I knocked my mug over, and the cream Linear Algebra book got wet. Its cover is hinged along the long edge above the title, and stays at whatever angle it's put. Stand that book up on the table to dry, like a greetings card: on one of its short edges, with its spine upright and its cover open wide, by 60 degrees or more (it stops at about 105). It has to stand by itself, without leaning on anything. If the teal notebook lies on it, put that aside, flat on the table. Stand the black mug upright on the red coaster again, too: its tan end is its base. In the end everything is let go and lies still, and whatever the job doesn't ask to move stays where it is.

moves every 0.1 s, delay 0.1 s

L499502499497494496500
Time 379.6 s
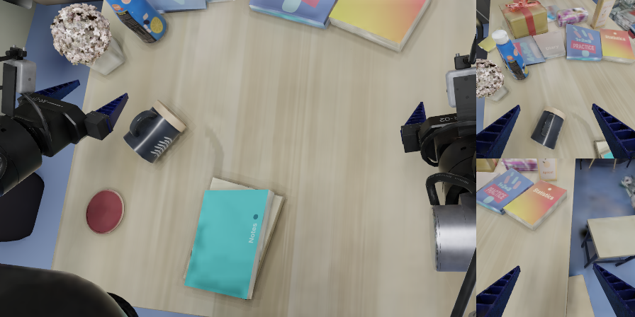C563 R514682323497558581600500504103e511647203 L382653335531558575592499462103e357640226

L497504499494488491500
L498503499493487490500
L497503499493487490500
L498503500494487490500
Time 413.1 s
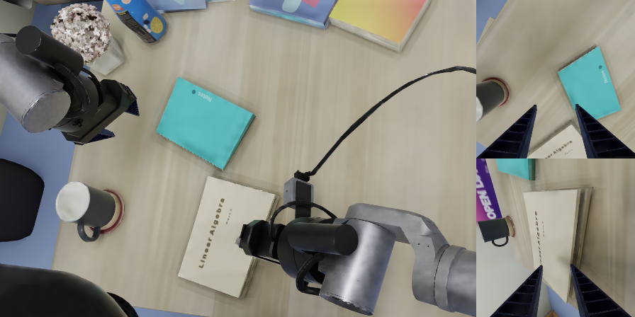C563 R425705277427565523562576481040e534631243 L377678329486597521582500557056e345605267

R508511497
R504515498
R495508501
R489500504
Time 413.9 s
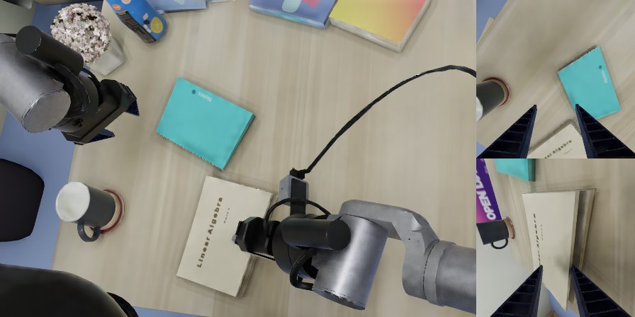C563 R422705280428565523562576480038e531630246 L377678329486597521582500557056e345605267

R491472528501500498490
R489473526500500498493
R482485522500500500491
R482500518501500500494
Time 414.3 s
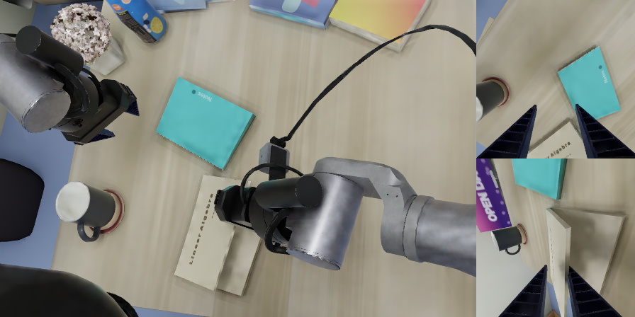C563 R418695290429567522564575480026e528625255 L377678329486597521582500557056e345605267

R488506510
R492508507
R493510504
R494510502
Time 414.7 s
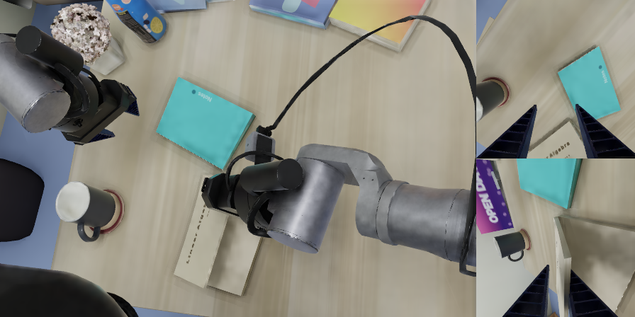C563 R413697294429567522564575480022e522625258 L377678329486597521582500557056e345605267

R495507502
R496506501
R496506501
R496506501
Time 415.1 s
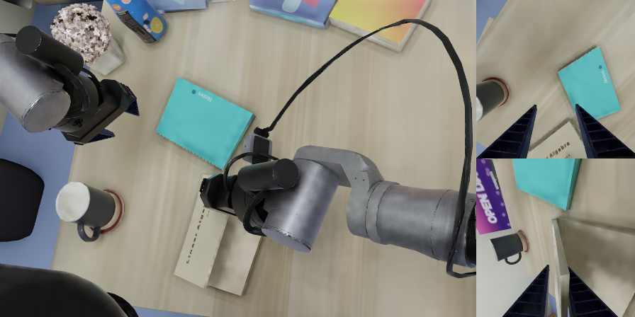C563 R411700295429567523564575480022e518626258 L377678329486597521582500557056e345605267

R496505501
R497504501
R498502501500500500478
R499501500500500500478
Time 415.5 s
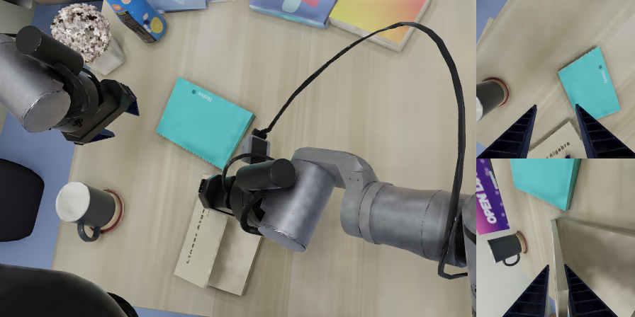C563 R410702295429567522564575480015e516626259 L377678329486597521582500557056e345605267

R500501500500500500492
R502502499499500499495
R502502499499500499495
R502502499500500499495
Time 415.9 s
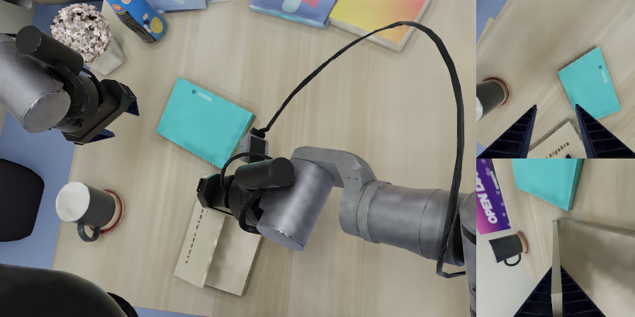C563 R409702295429566522563575480006e516626259 L377678329486597521582500557056e345605267

R502502499
R501502499
R501502500
R501502500
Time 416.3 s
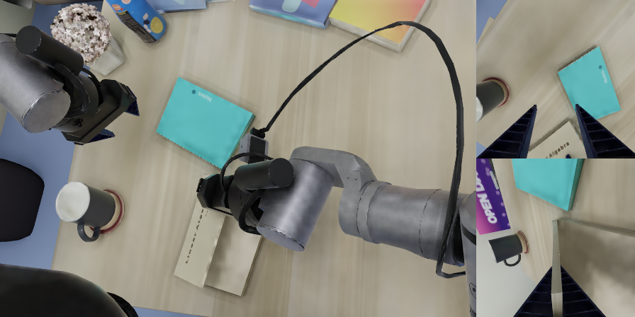C563 R409702295429566523563575480006e516626259 L377678329486597521582500557056e345605267

R501502500
R501502500
R501502500
R501502500
R501502500
R501502500
R501502500
R501502500
R501502500
R503482501504500497495
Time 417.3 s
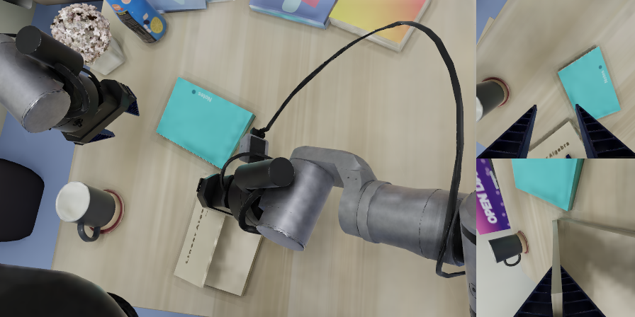C563 R409702295429566522563575480006e517626259 L377678329486597521582500557056e345605267

R505463502508499494495
R501448504511498496495
R497443505512498498495
R502445508513498497495
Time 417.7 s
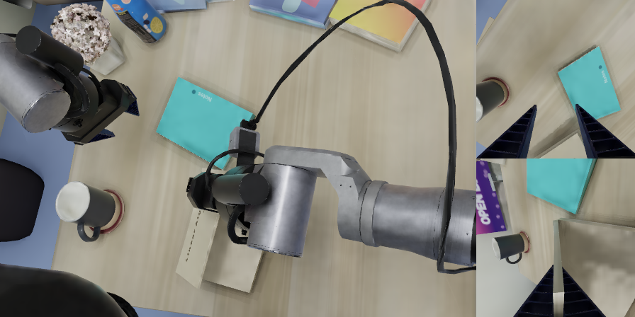C563 R412692295435571527570570487006e520625259 L377678329486597521582500557056e345605267

R505447510513497495495
R509448512514497494495
R510448513516497495495
R514452515516497494495
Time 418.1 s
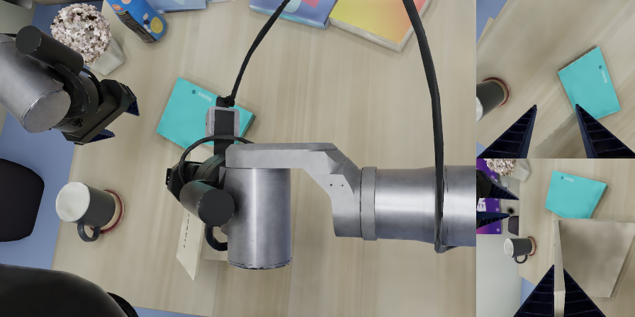C563 R418671299442572539578562502006e524616264 L377678329486597521582500557056e345605267

R517455516516497494495
R508471511510498497495
R498487503504499501495
R495493500
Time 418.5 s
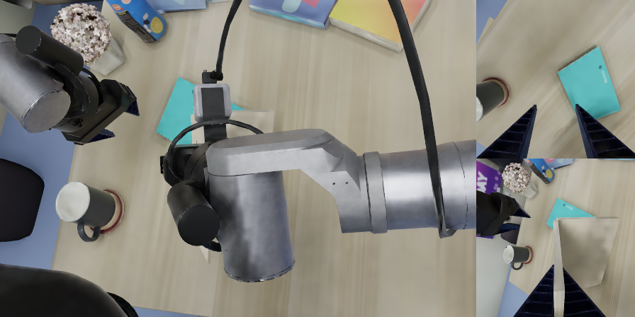C563 R424659304448570549583554513006e527609267 L377678329486597521582500557056e345605267

R495494500
R496494501
R496494501
R496495501
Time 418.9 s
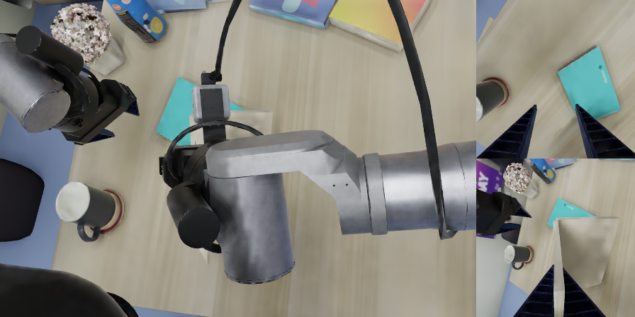C563 R424658303447569549583554514006e527609267 L377678329486597521582500557056e345605267

R498496501
R498498500
hold
hold
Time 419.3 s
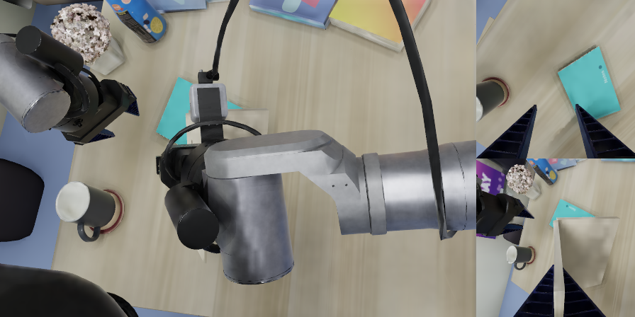C563 R423657304446568549583555514006e527609267 L377678329486597521582500557056e345605267

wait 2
R512499508507499496495
R525498516514498491495
R532502519515498489495
R529505517515497490495
R529509516515497490495
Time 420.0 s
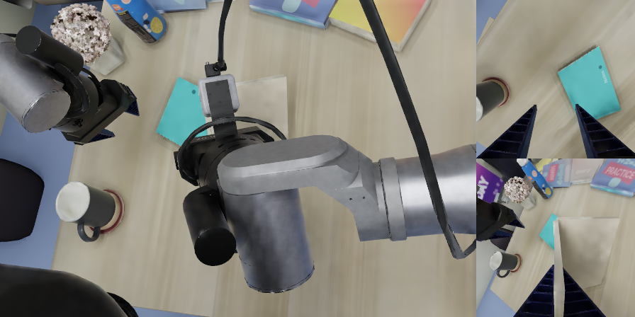C563 R431656309451565559587543524006e531607267 L377678329486597521582500557056e345605267

R529513515515498489495
R527517514515498489495
R525519512515498490495
R523523511514498490495
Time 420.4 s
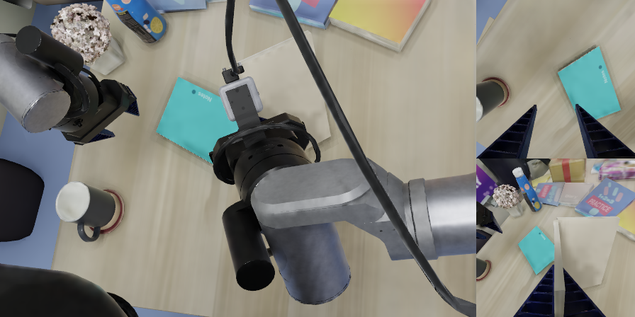C563 R443661317459554573591519537006e536609262 L377678329486597521582500557056e345605267

R520526509514498489495
R516528507515498489495
R511529504515498490495
R513524494515500498495
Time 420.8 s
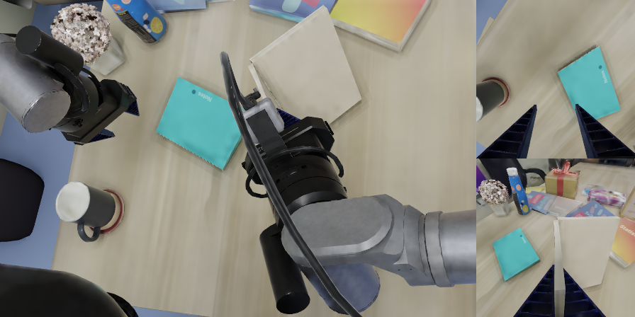C563 R450669321463541583591496542006e537616256 L377678329486597521582500557056e345605267

R517518485514501505495
R519518480511500507495
R518514484510501507495
R516511487508501505495
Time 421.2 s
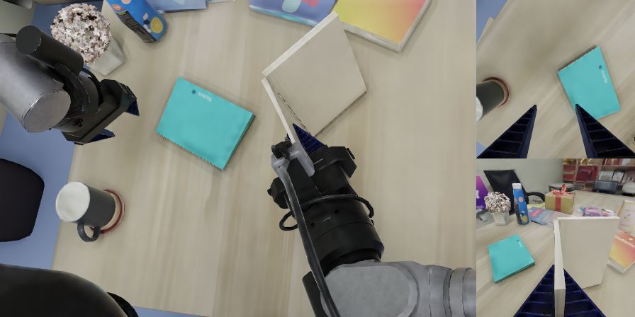C563 R455675316461520590591495541006e539625246 L377678329486597521582500557056e345605267

R509508493504501502495
R507506495503501502495
R508506494504501503495
R508507493504500502495
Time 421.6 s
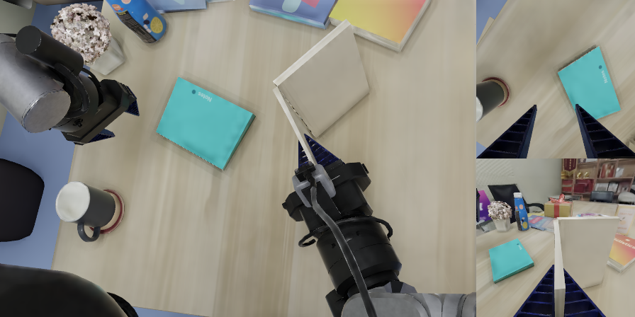C563 R458677313460510591591497541006e539629240 L377678329486597521582500557056e345605267

R507507495504500502495
R507507495503501502495
R507506495503501502495
R507506495503501502495
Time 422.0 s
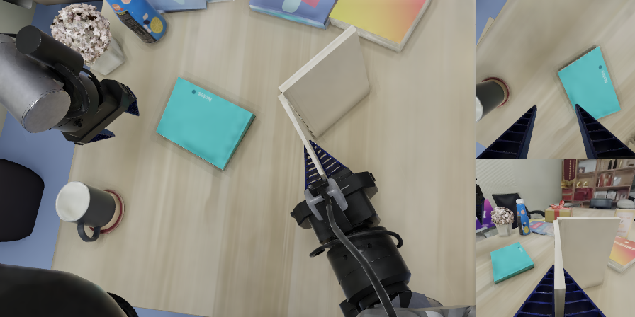C563 R459678311459503591591498541006e538631238 L377678329486597521582500557056e345605267

R506507496
R505505498
R505504499
R504504499
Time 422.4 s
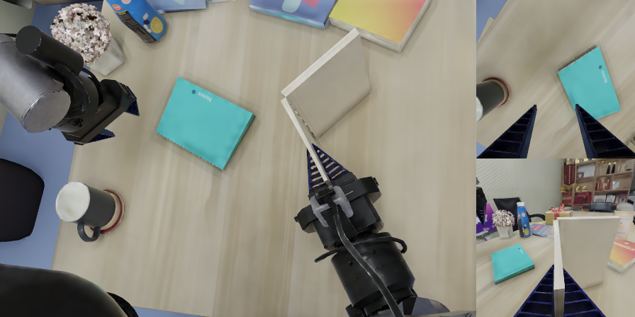C563 R460679310459500591591499541006e538632237 L377678329486597521582500557056e345605267

R504504499
R504503499
R504503499
R503503499
R503503499
R502502500
R502501500
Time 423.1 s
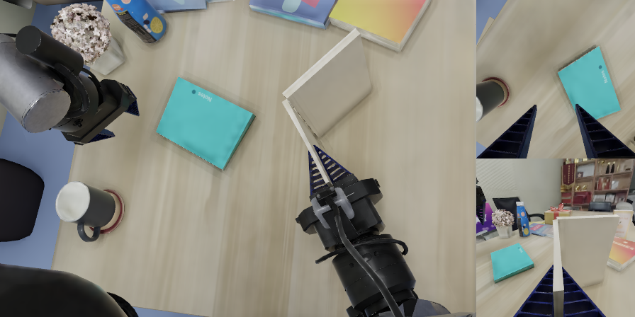C563 R460679309460500591591499540006e538632236 L377678329486597521582500557056e345605267

R502501500
hold
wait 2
R500500500500500501507
hold
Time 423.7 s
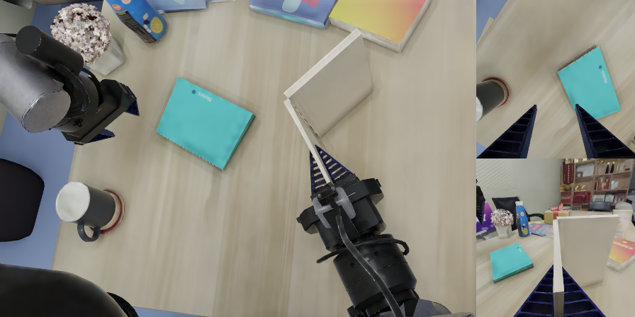C563 R461680310460500592592499540006e538632236 L377678329486597521582500557056e345605267

R500500500500500500508
hold
R499499500500500500514
hold
